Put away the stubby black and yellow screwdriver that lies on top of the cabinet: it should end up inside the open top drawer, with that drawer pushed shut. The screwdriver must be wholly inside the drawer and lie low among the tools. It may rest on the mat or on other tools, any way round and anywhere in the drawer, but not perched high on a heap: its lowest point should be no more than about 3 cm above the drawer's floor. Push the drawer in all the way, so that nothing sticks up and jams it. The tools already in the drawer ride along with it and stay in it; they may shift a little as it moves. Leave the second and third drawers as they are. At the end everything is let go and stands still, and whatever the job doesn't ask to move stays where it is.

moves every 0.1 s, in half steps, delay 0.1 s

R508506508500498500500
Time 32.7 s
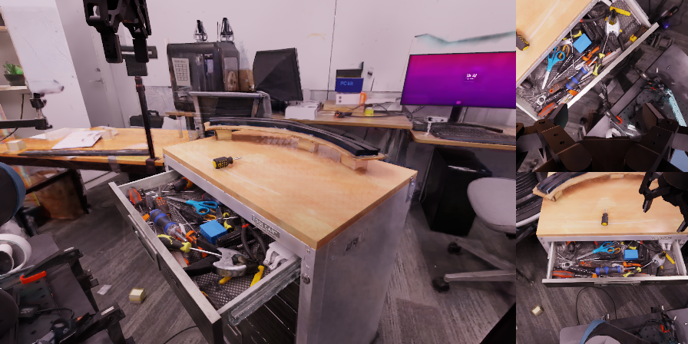C524 R446498366497600499496499400085

R533522529500488500500
R565550561500478500500
R590580596500466498500
R597610628500458498500
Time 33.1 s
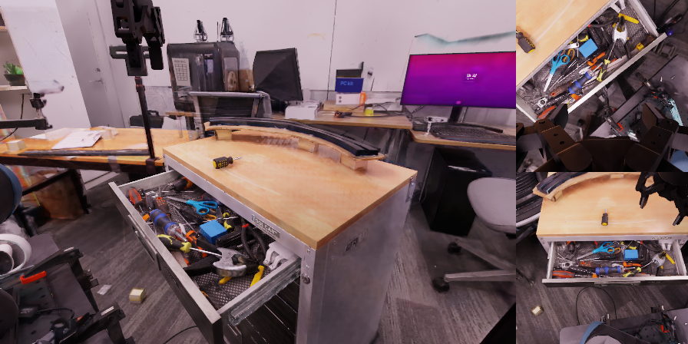C524 R454504373498600499505500400085

R590638653500452498500
R571662669500448500500
R547674672500450500500
R522674661500452500500
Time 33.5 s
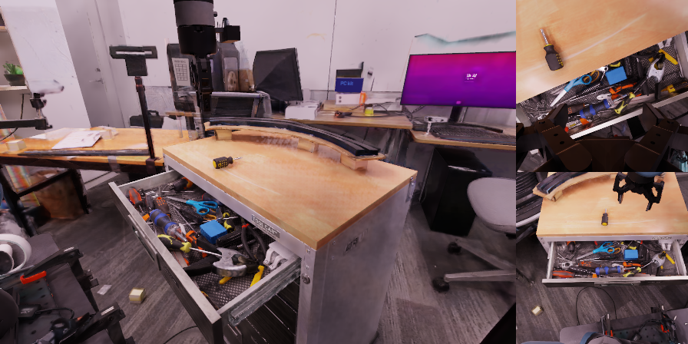C524 R470528400500600500534500406085

R502660638500460500500
R488632607500468502500
R485588567500480502500
R489544528500490502500
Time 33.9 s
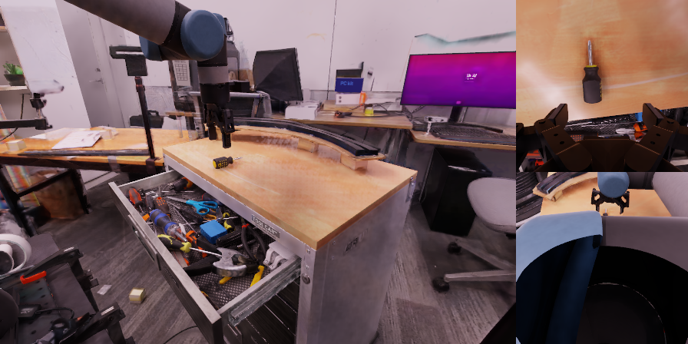C524 R471553424500600500555500417085

R494514506
R496506498
R496506498
R496506498
R496506498
R498504498
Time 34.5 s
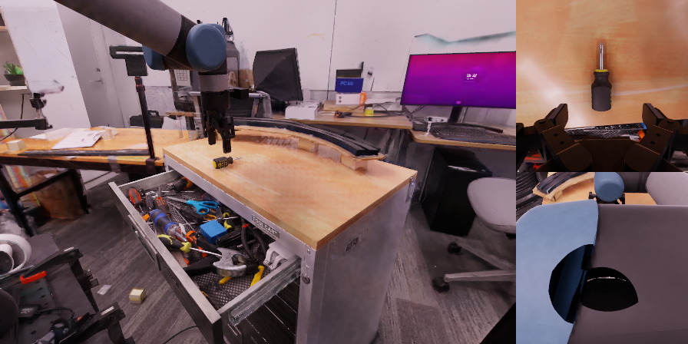C524 R470557426500600500557500418085

R498504500
hold
hold
hold
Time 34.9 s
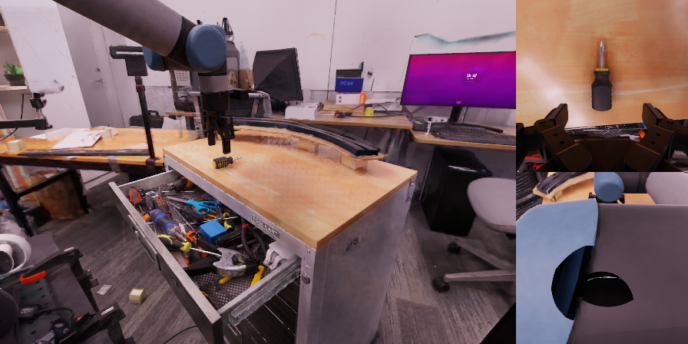C524 R470557426500600500557500418085

hold
R500510504500500500494
R502522508500502500494
R502530508500502500483
R502532508500504500489
R500530504500502500478
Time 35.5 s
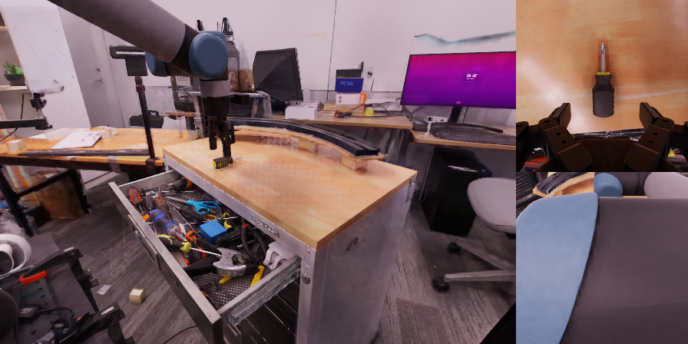C524 R471561427500600500557500418074

R500532504500502500488
R498528500500500500483
R500526500500500500493
R500512500500500500460
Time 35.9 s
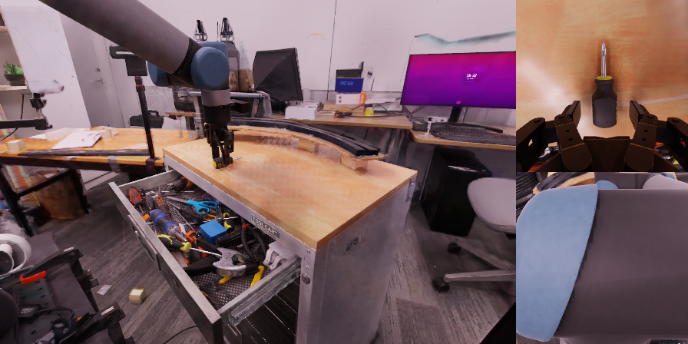C524 R471566428500600500556500417054

R500502502500500500460
R500496500500500500460
R500496500500500498464
R498476502500500498472
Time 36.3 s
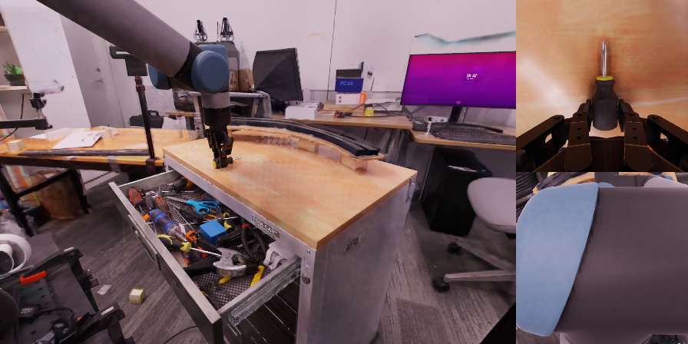C524 R470567428499600500556500417028

R494456502500500498472
R454434506502516500472
R418426509506534500490
R390420512508546498490
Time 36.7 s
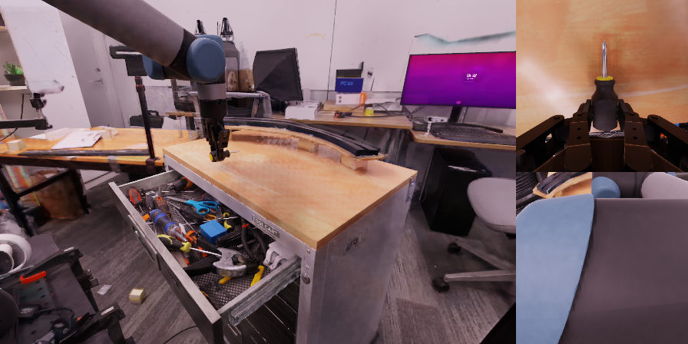C524 R466560428499600500552500414028

R390422512508546498490
R388424510506546498490
R388424510506548500490
R388422510506548498490
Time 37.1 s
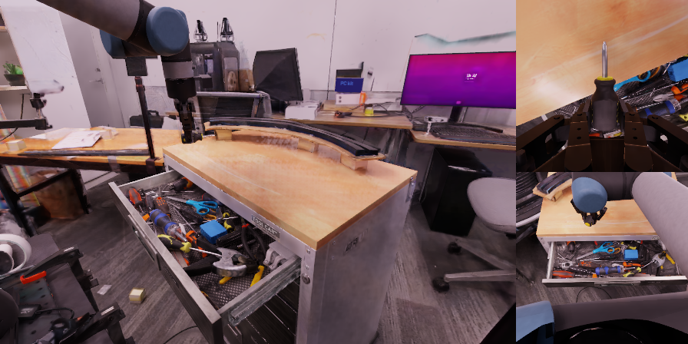C524 R446547430501600504525504403028

R388422510506546498490
R388424510506546498490
R390424508506546500490
R430448507506530500490
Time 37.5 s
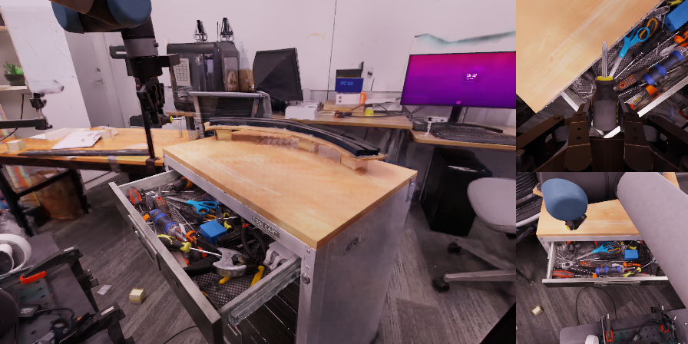C524 R423533432503600507492507401028

R470474503504512498490
R502494500
R502494500
R500494500
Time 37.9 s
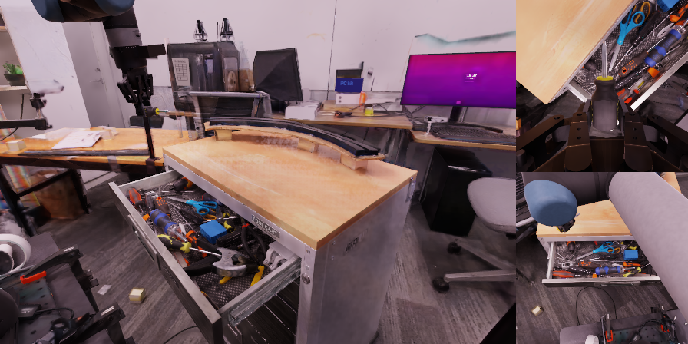C524 R419530433504600508487509401028

R500496500
hold
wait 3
R502508502500504500490
R508532508500512500490
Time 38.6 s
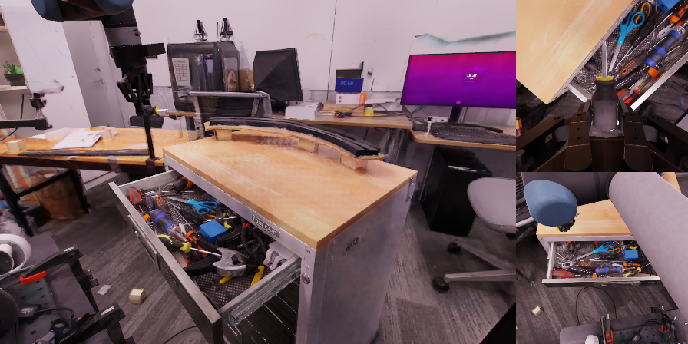C524 R420529433505600509486509401028

R515568513502526500490
R517606515504538500490
R516630511504548500490
R514644503504552500490
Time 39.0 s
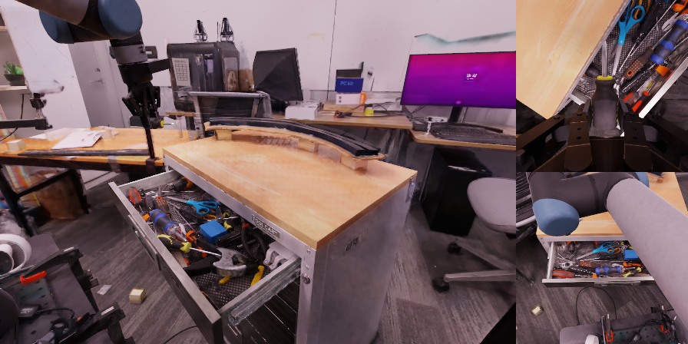C524 R422542435507599510470511405028

R510648496506556500490
R501642486506556500490
R497630478506552500490
R493610474506546500490
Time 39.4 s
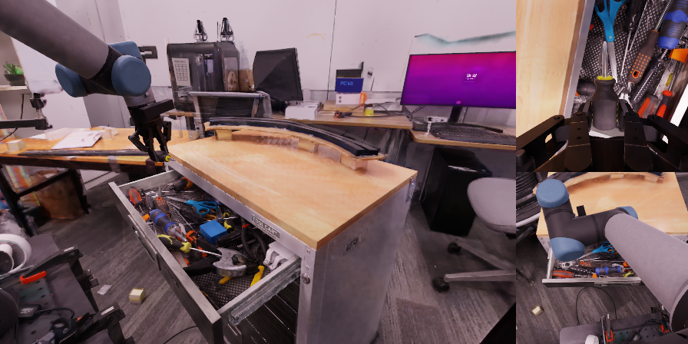C524 R423567434511599511440515421028

R493584476506536500490
R493554482504524500490
R496526490500510500490
R498510496
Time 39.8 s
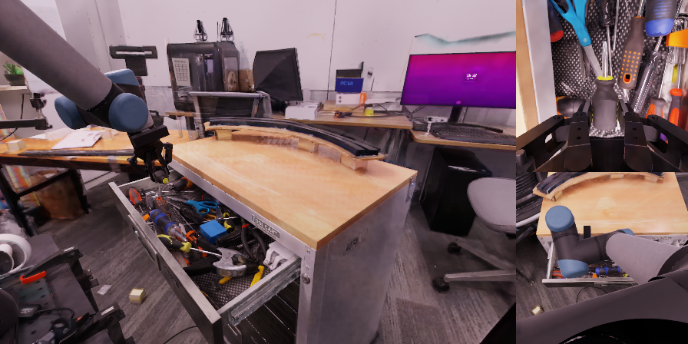C524 R422580431514598512425518436028

R500504498
R500504500
R500504500
R500504498
hold
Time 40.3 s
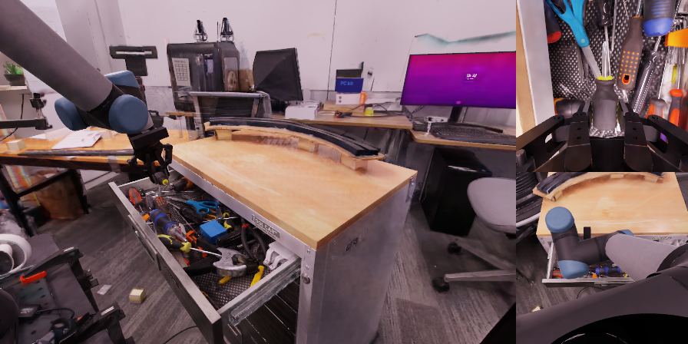C524 R422581431514598511425518436028

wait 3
R502512502
R504522506
R504530506
R504530506
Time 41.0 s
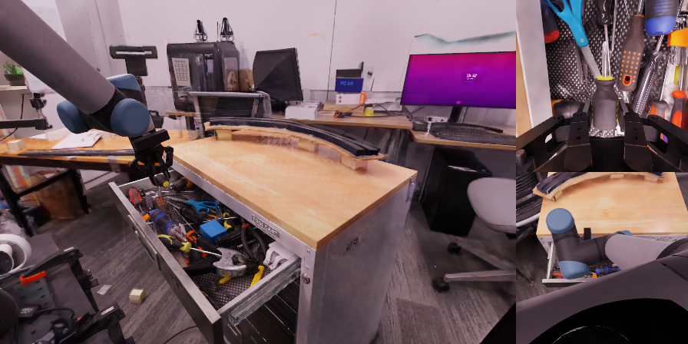C524 R423583431514598511425518436028

R504530504
R504530504
R504530504
R504530504
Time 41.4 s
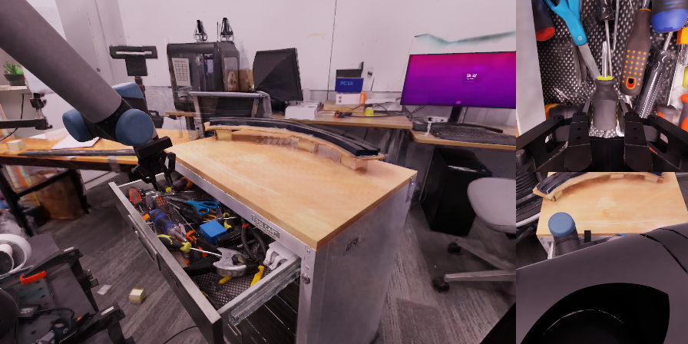C524 R423588432514598511425518436028

R504530504
R504530502
R504524502
R504518500
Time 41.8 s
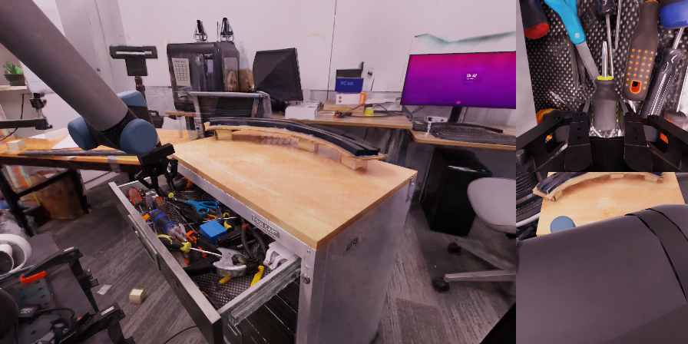C524 R424594433514598511425518436028

R502508500500500500514
R500504500500500500512
R500498500500500500512
R500498500500500500507
